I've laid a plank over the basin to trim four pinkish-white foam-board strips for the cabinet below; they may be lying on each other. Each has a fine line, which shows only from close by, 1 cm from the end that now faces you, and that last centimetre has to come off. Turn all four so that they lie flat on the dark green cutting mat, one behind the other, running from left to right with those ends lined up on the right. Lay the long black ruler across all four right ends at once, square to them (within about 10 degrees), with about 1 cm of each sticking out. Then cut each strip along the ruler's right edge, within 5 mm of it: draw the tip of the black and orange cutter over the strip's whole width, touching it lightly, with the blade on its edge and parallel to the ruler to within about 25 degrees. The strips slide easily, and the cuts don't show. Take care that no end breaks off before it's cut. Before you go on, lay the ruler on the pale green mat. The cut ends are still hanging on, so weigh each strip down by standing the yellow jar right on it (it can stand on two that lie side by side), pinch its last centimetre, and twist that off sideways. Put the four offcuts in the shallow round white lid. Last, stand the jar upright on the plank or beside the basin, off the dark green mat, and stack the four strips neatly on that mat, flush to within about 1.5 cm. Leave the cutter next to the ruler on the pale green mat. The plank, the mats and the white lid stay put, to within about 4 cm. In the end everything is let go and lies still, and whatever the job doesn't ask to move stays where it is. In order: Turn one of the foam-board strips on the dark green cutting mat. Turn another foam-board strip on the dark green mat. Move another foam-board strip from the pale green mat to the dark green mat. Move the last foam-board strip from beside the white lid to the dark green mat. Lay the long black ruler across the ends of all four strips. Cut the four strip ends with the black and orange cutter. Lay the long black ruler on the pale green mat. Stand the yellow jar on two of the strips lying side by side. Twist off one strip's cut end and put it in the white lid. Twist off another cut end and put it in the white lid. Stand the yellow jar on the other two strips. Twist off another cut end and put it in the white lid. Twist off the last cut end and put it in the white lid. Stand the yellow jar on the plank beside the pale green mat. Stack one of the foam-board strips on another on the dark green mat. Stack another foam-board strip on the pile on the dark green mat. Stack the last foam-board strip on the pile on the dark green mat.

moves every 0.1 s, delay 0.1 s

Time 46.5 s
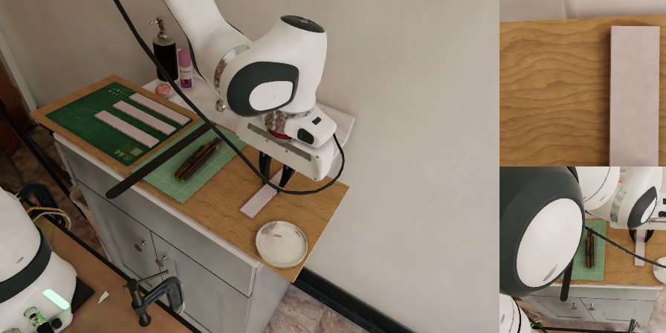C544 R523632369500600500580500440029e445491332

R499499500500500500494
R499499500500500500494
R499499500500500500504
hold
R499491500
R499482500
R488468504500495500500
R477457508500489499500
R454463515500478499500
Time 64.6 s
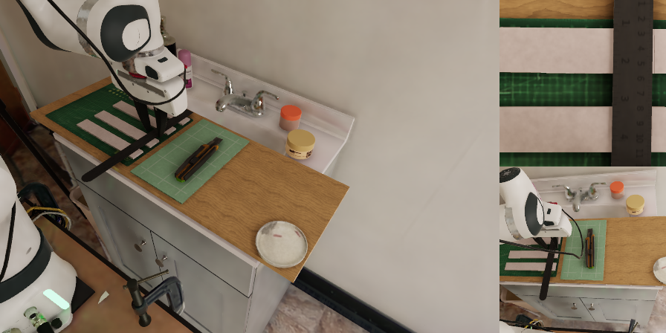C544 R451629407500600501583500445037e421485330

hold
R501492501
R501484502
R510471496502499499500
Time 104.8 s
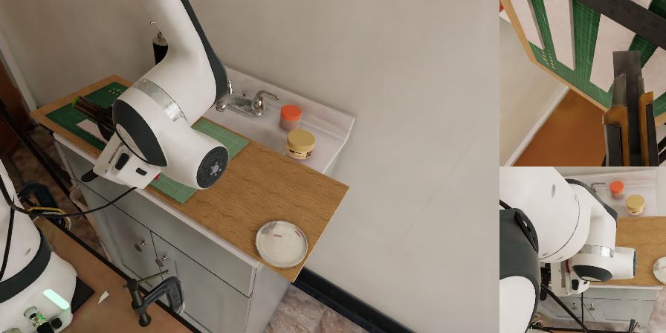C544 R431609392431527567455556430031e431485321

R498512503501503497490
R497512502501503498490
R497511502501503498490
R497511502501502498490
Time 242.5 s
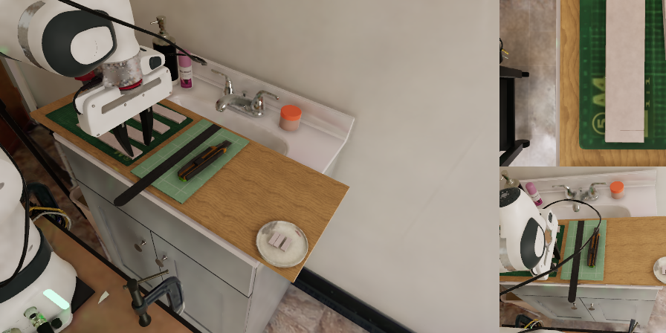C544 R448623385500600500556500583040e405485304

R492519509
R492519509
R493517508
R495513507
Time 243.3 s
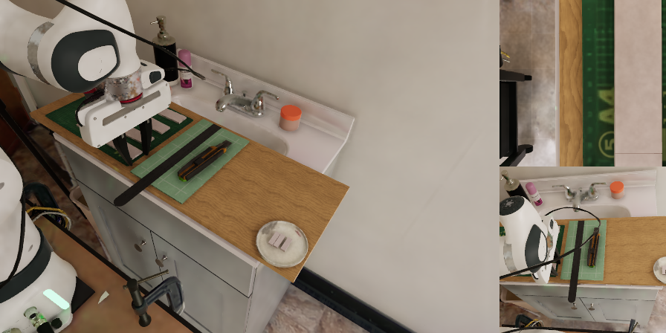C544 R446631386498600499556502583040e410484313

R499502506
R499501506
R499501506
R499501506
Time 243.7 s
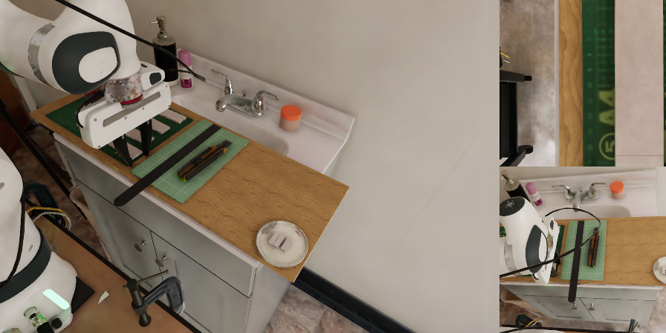C544 R446631386498600499556502583040e411484314

R499501504
R500501502
hold
hold
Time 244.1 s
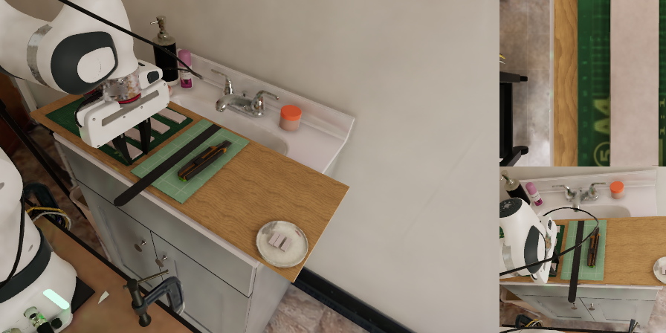C544 R445631387499600500556500583040e411484314

R502500499
R502499499
R502499499
R502499499
R502499499
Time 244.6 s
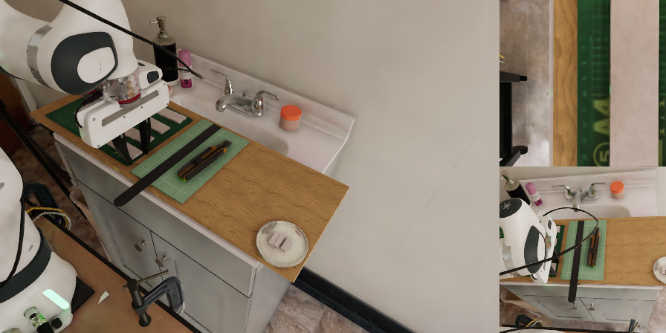C544 R445631387500600500556500583040e411484315

hold
hold
R501499499500500500480
R501499500500500500480
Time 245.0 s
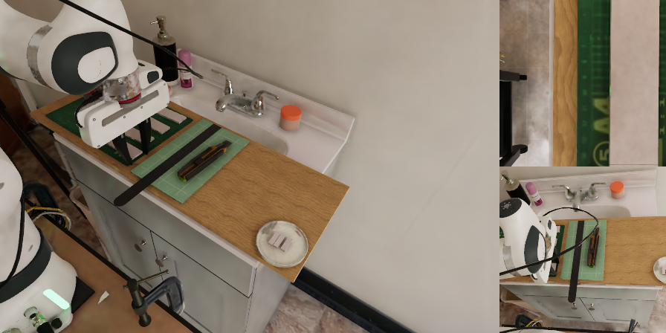C544 R446631387500600500556500583030e411484315

R501499500500500500491
R501499500500500500493
R501499500500500500493
R501499500500500500493
hold
R500500499
R501499499500496500490
R501499499500492500490
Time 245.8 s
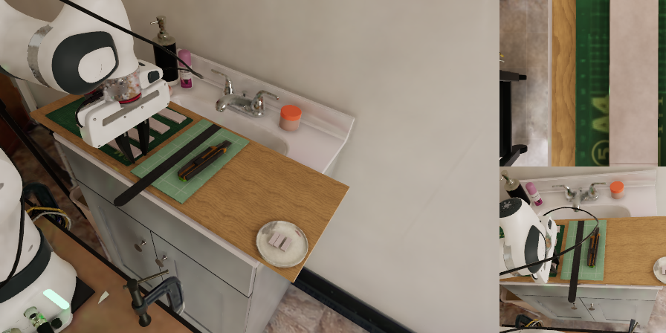C544 R446631387500600500555500583028e411484315

R502499500500485500490
R503498500500479501490
R503498501500475501490
R502498501500473501490
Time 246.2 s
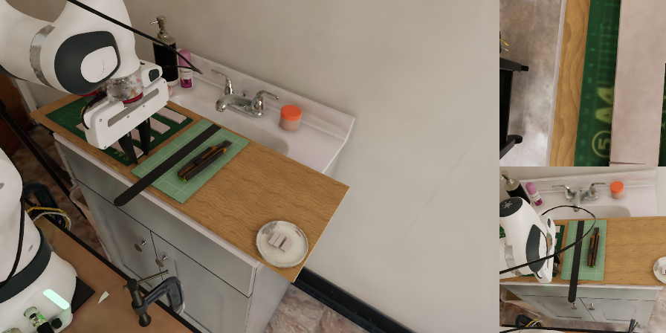C544 R448631387501600500542500591028e412484314

R500499502500471501490
R498499502500471501490
R498499503500471501490
R498499504501471501490
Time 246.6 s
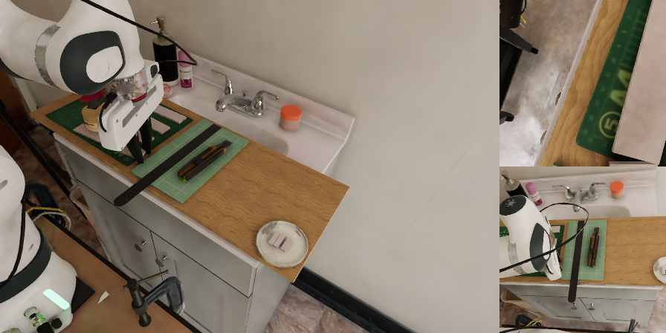C544 R449630387501600499516501599028e413484314

R499498504501472501490
R499498504501473501490
R502494500501480501490
R504490497500487501490
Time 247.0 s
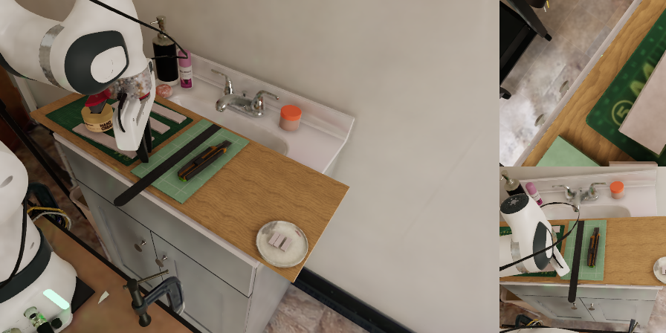C544 R451630387501600500491500600028e415484313

R502490497500493501490
R499491498500495501490
R496492498501496501490
R495493498501497501490
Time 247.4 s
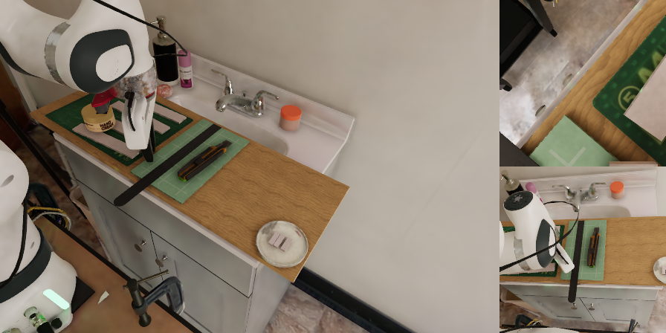C544 R453629387501600499488501599028e415484312

R494494497500497501490
R494494498500497501490
R494495498
R495496499
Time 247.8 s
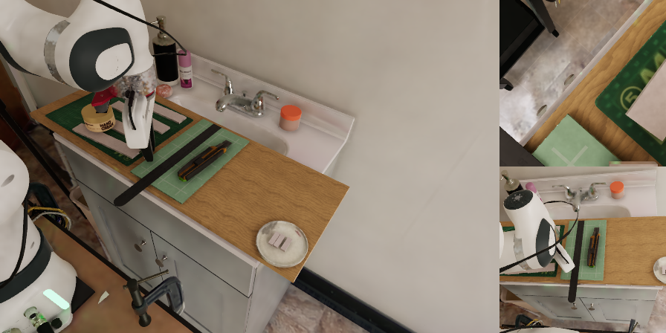C544 R453628387500600499486501599028e415484311

R496498498
R497500498
R498502497
R499502498
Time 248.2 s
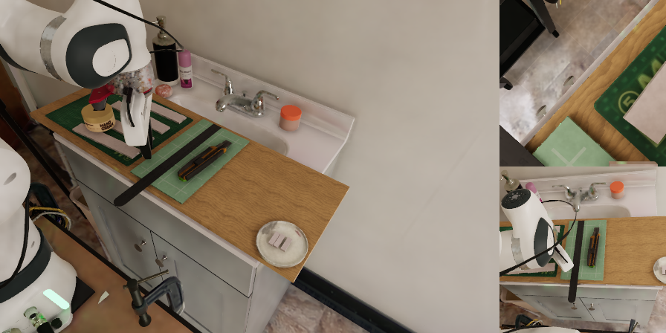C544 R452627387500600499485501599028e414484309

R499502500
hold
hold
hold
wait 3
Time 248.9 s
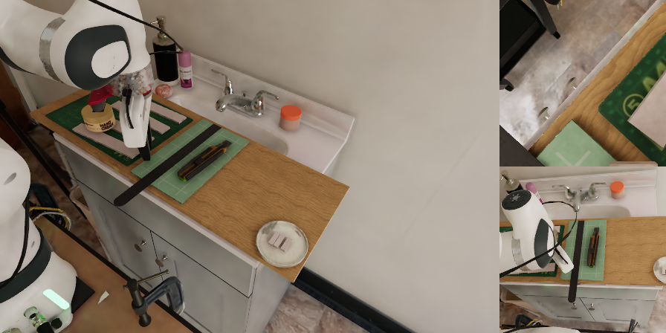C544 R452627386500600499485501599028e414484309

hold
hold
R502493500
R504485498500501500490
R520482486500505500490
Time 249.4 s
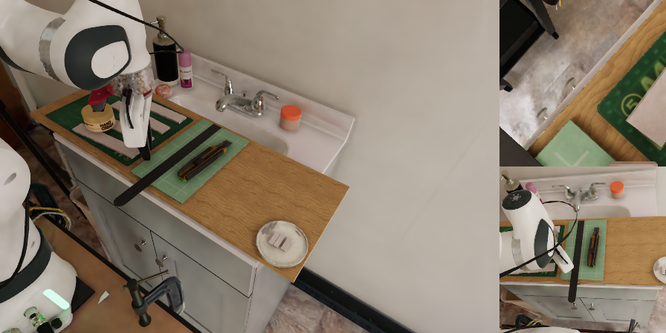C544 R452627387500600500486500599028e413484307

R536480473500509500490
R555483458500514500490
R568488447499517499490
R574493440498518499490
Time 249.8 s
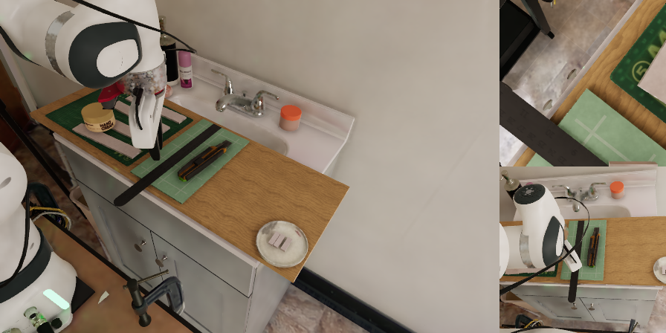C544 R461623381498600502495498600028e412484303

R574497437497518498490
R574498438496518499490
R575498441496518499490
R578500441495518499490
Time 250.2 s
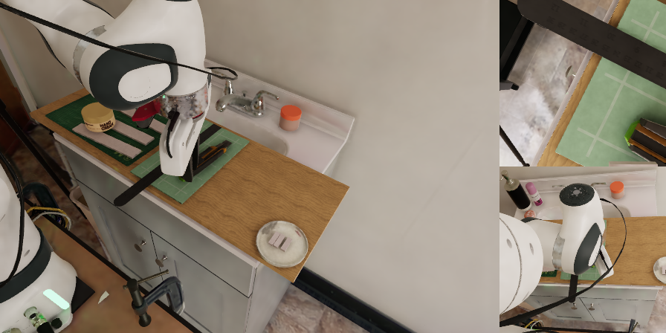C544 R484621364500600505518495598028e412485302

R580504440494518500490
R581507439493518501490
R582509438492518502490
R578510440492517502490
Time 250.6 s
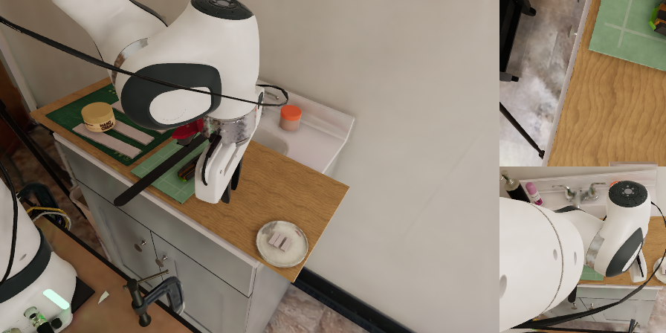C544 R502619351501600507535493594028e416484304

R573511444493516503490
R561513453494514503490
R551515461494511503490
R537519471495508503490
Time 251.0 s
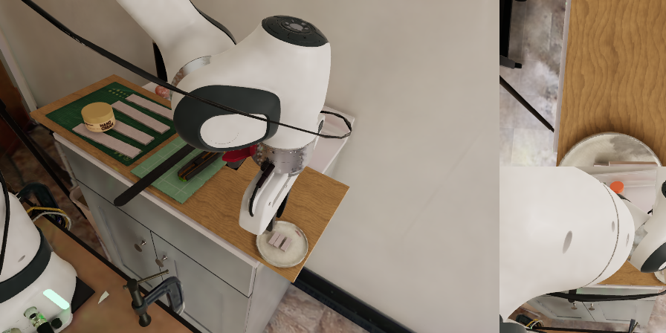C544 R523620336503600504551495586028e429485312

R527523478495505503490
R519524483496503503490
R515523486496502502490
R512520488496502501490
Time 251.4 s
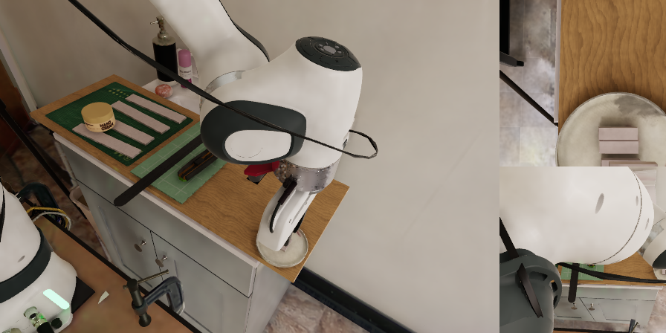C544 R528625333501600503554497584028e436486317

R510517489496501501490
R509515490497501501490
R509513491
R509511492
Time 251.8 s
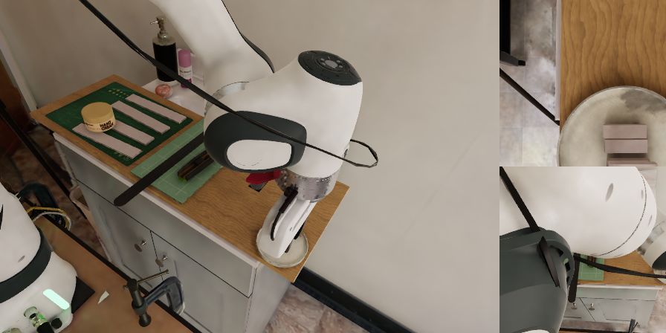C544 R528627332500600503555498583028e439487319

R509509492497500501490
R509508492497500500490
R509508493
R508507493
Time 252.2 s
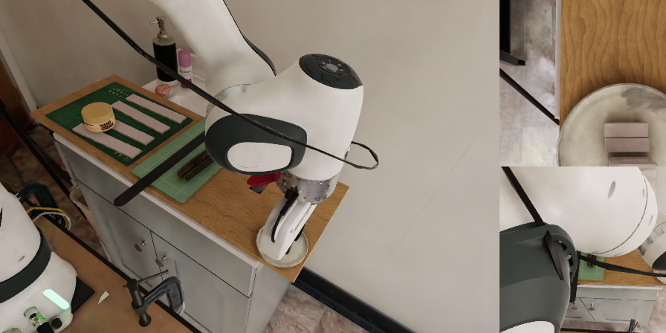C544 R529628331501600502555498583028e440487320

R505506495
R503504497
hold
hold
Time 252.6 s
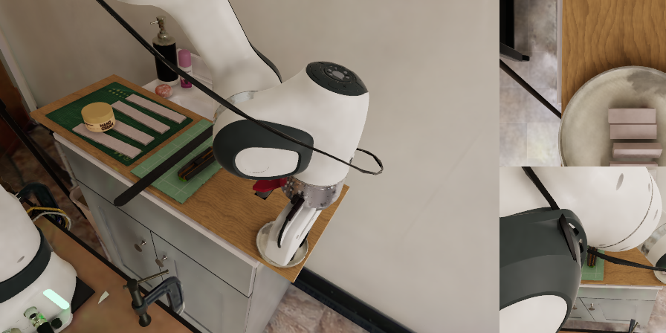C544 R531630330500600500555500583028e442488322

R498499501
R498499501
R498499501
R498499500
R498499500
R498499500
R498499500
R498499500
R498499500500500500514
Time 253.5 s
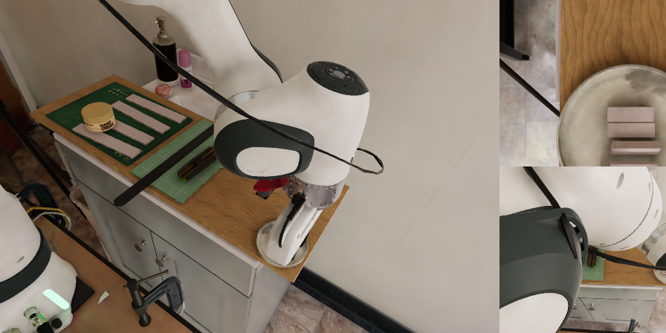C544 R531630330500600500555500583028e442488322

R498499500500500500513
R498499500500500501508
R498499500
R498499500
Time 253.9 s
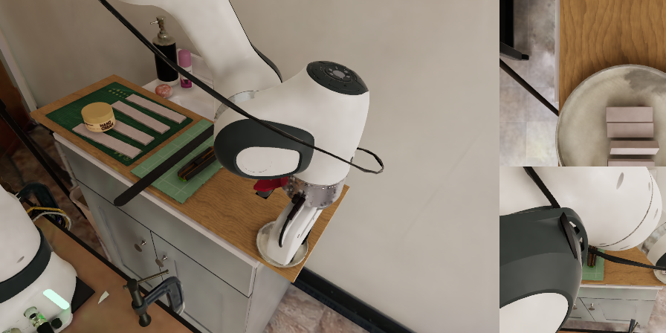C544 R531630330500600500555500584040e441488321

R498499500
R498490500
R498481500
R493460503
R491441507
R470446523501502499540
R450458538502502498540
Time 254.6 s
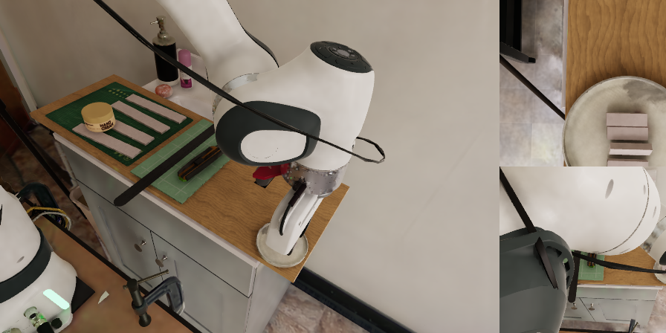C544 R528620332498600499554502584056e434486317

R432476551502501498527
R420489557501501499507
R418495558
R420495556
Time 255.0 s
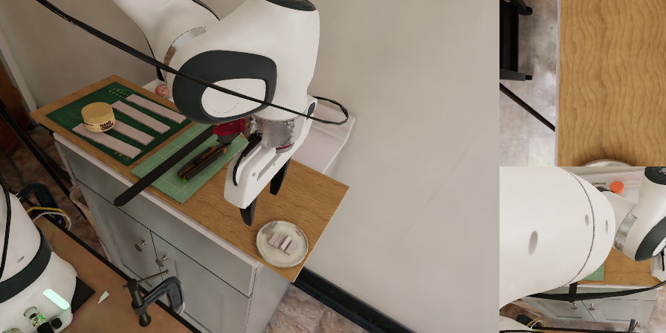C544 R508616347499600500554501584082e419484308

R422495555
R424494554
R424493554
R423493555
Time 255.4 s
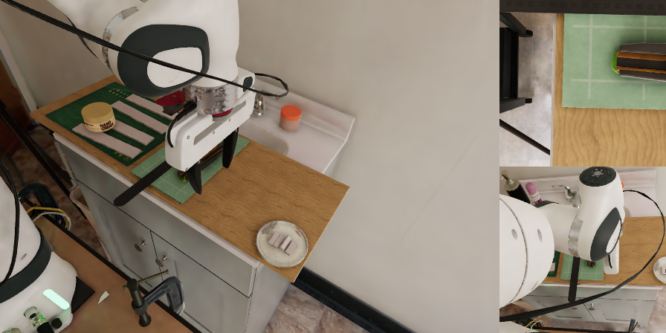C544 R486616364500600498554502584082e410485303

R422493557502502500500
R422493558503502500500
R422494558502502501500
R422494558502503501500
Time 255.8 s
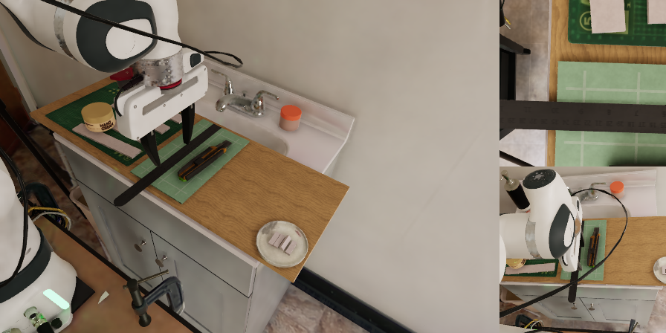C544 R463616380501600498553501585082e406486300

R422495558502503501500
R423495560502503502500
R424495562501502502500
R424498564500502503500
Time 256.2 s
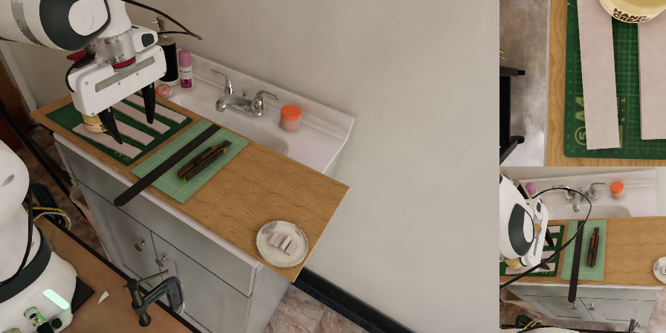C544 R441614394504600501553498585082e406486301

R435501557499502504500
R444504549499503505500
R460505538499503505500
R470504529499503505500
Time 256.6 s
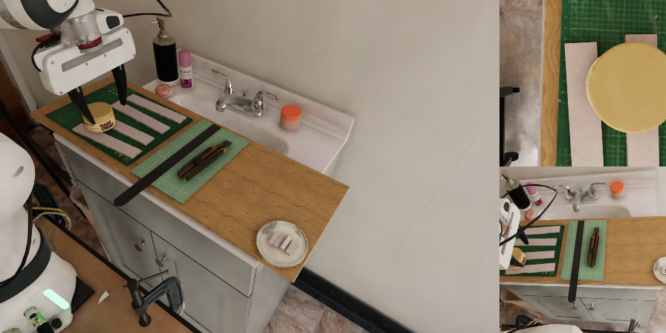C544 R425614406504600501553497585082e407484307

R477503523499503505500
R481501518500503504500
R483501515500503504500
R485500512500503503500
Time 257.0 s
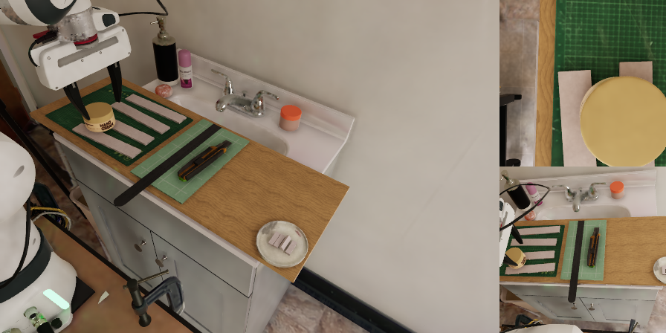C544 R423614409503600500553498585082e408484312

R486500511500502503500
R487500511500502503500
R487500511500502503500
R489500510500502503500
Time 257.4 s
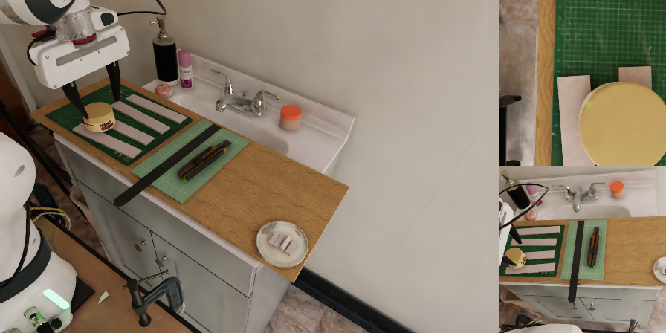C544 R421614411502600501554498584082e409484313

R492501507499502503500
R497501503
hold
R502500498
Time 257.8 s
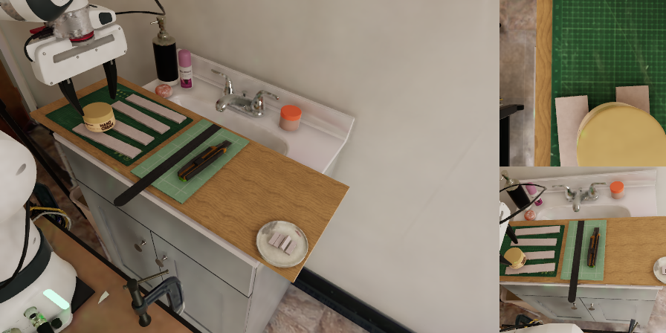C544 R419615413500600500555500584082e410484315

R502499498
R502498498
R501498498
R501498499
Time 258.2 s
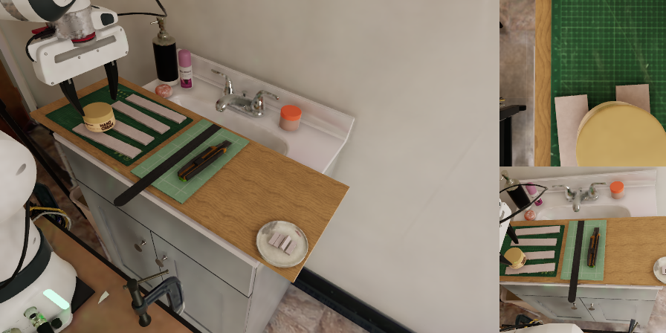C544 R419615412499600499556501583082e410484316

R500498499
R500498499
R501498499
R501498499
R501498499
R497504501
R493509503
R491514504
R491520505
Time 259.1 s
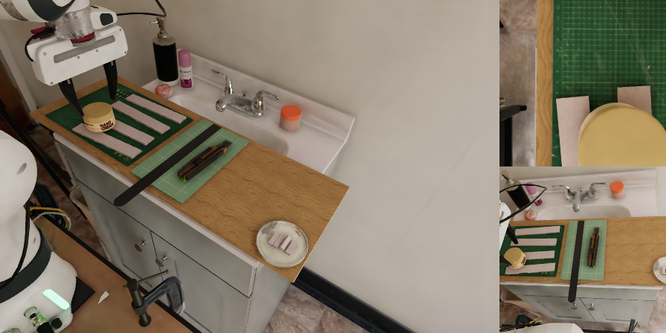C544 R418615412499600499555501584082e410484316

R492523505
R494525505
R497523504
R499521504
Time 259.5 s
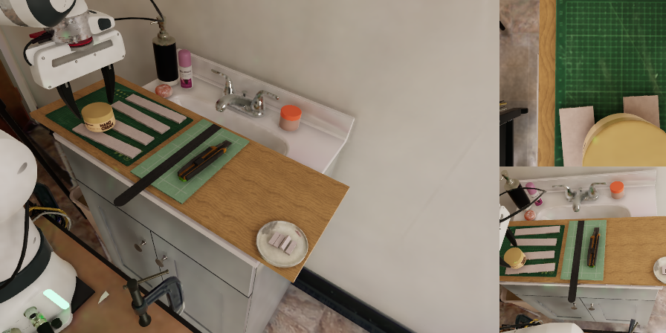C544 R416618413498600499555502583082e411484319

R500518503
R501516503
R501513503502499497500
R502511503502499497500
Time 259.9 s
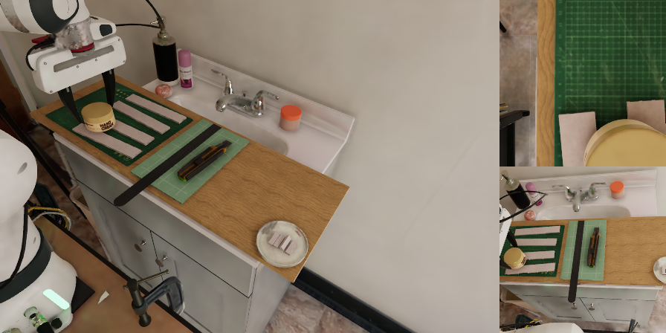C544 R416621413497600499556502583082e412484321

R502510502501499497500
R502510501501499497500
R502510501501499497500
R502510501
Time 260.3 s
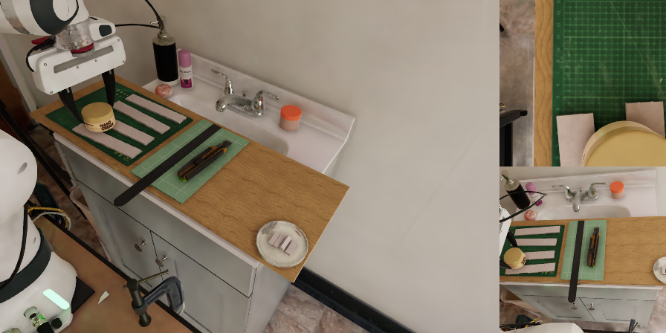C544 R416622414499600500555501584082e412484322

R503507500
R503504501
R503501501
R502499501
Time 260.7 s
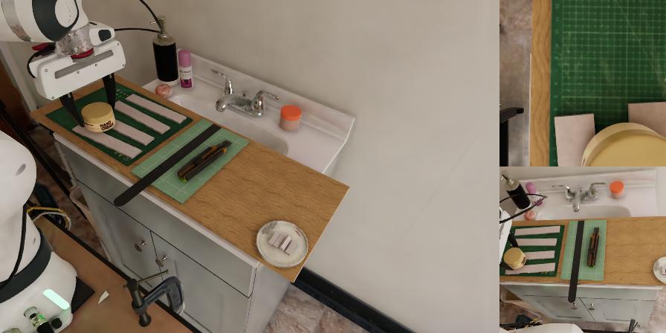C544 R416624413500600500555500584082e412484324

R500498501
R500498501
R500498501
R500498501
R500498501
R500498501
R500498501
R500498501
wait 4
R500499499500500500474
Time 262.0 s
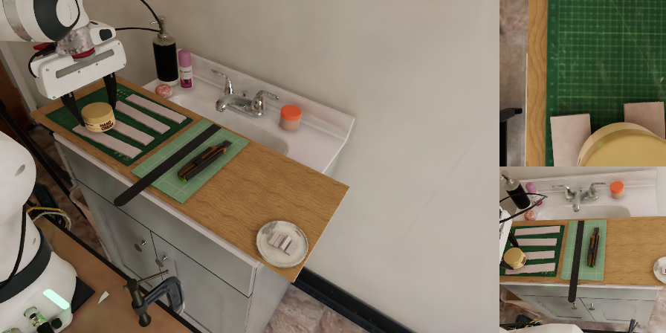C544 R416624414500600500555500584082e413484324

R500499499500500500474
R500499499500500500487
R500499499500500500487
R500499498500500500488
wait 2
R500490498
R500481498
R514473490
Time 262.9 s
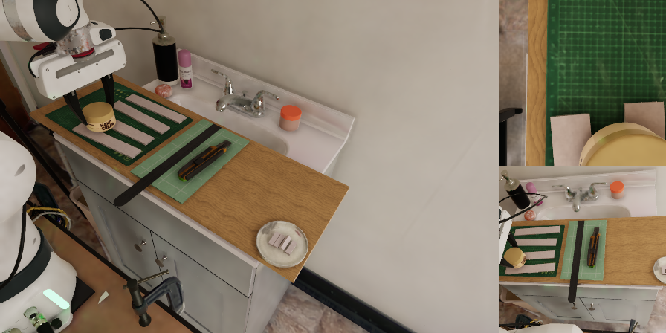C544 R416623414500600500555500584069e412484322

R528467483
R549473470
R564482459
R572491450
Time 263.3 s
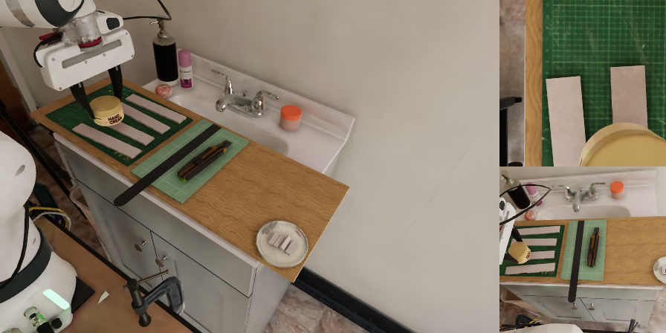C544 R426616410502600499555500583069e411484316

R575497447
R574498447
R574498449
R575498451
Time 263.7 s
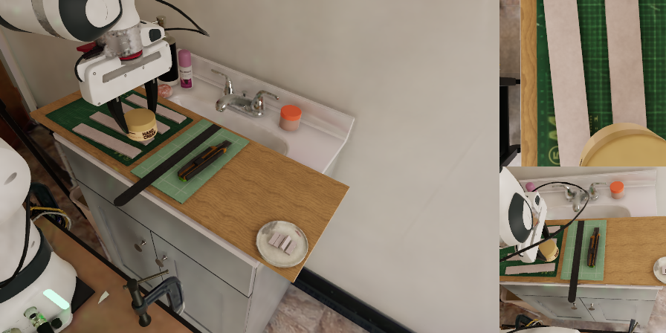C544 R449615396500600499556501583069e410484307

R575498452
R575498452
R575499453
R574498457
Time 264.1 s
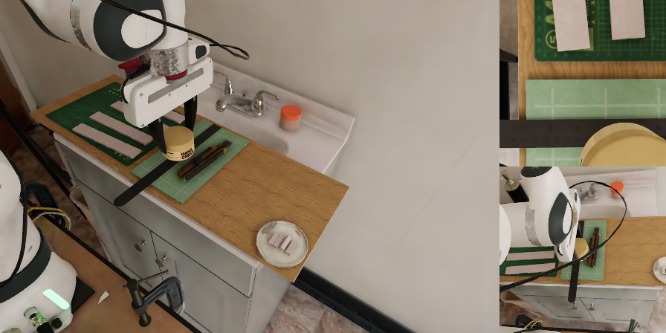C544 R475615380500600499557501582069e412484304

R573499462
R562507471
R553516478
R537525488
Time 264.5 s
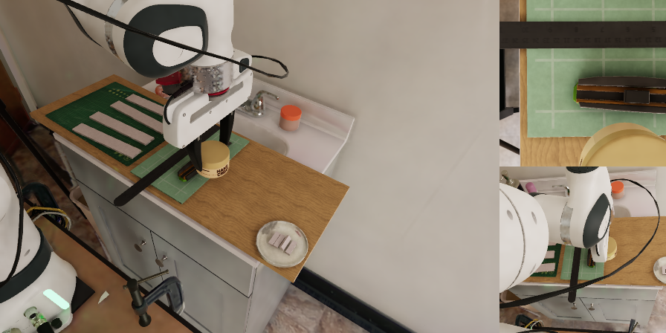C544 R491613369500600502557499582069e414484304

R525531494498498500490
R517530498498498500490
R512527500498497500490
R511521500
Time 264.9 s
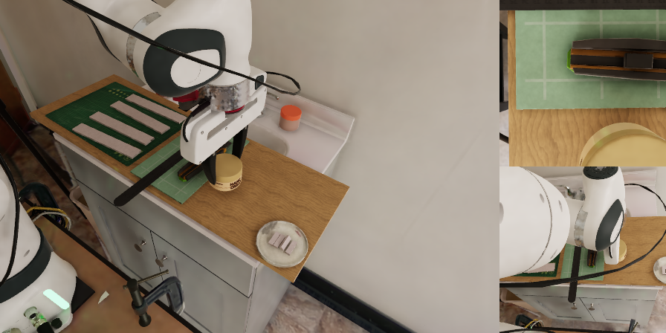C544 R497620367500600500557500582069e421484310

R510517501
R510513501
R509511501
R509509501
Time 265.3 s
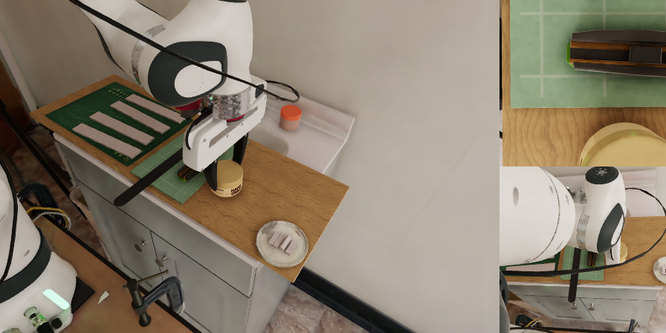C544 R497623367500600500556500583069e423484313

R508508501
R508507501
R508506501
R508506501
R508506501
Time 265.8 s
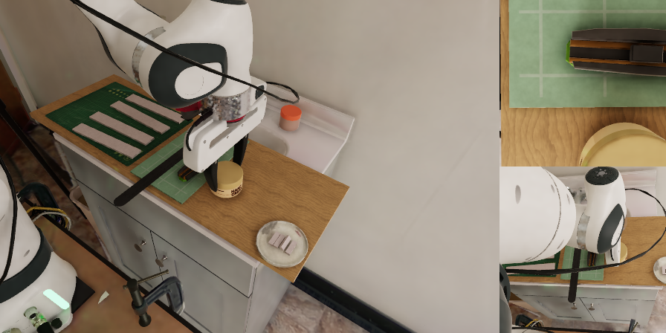C544 R497624367500600500556500583069e424484314

R507506501
R505505502
R502503503
R499501503
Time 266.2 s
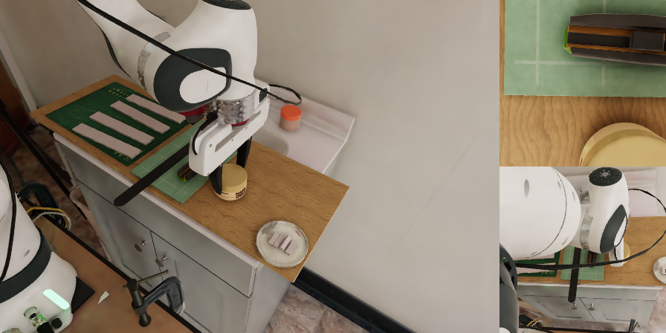C544 R500625366500600499554501584069e426484316

R498499503
R497499502
R497499501
R498499500
